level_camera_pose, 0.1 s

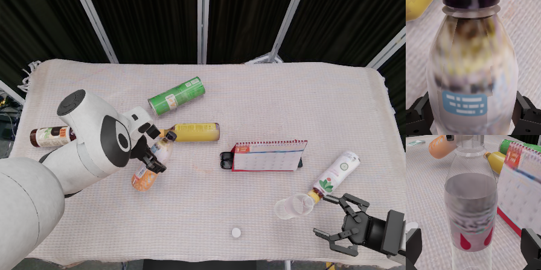R 319 707 53, -84 38 40, 43 0 90, 85. L -133 750 210, 37 92 -10, 57 -31 -76, 63. Camera 867, 1 93 36, 100 -1 0
R580677263416538540543500590085 L467687303537592490557469424063

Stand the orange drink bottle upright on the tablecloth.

L472683294553585497541471414023
